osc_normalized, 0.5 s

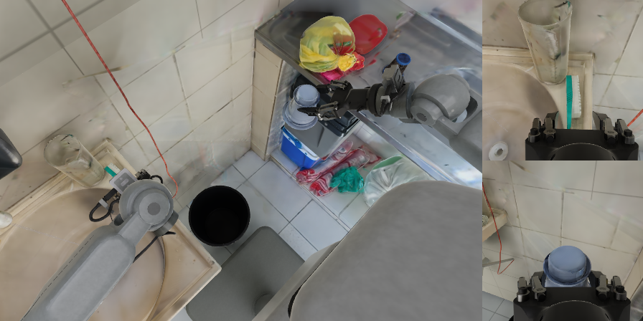R 351 -413 187, 78 27 -57, 33 -94 0, 65. L 537 63 92, 63 5 -77, 8 -100 0, 56. Camera 142 28 871, 28 -27 -92, -70 -72 0

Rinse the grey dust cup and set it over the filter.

[-0.141, -0.440, 0.019, 0.001, 0.004, -0.222, 0.46, 0.004, 0.008, 0.006, 0.006, -0.007, 0.000, -0.24]
